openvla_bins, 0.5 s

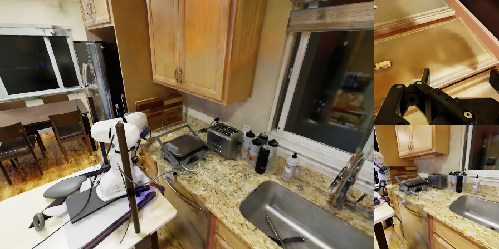R -527 307 1775, 25 39 89, -59 -67 46, 83. Camera 1089, 0 -90 -44

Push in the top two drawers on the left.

103 95 83 128 129 127 249
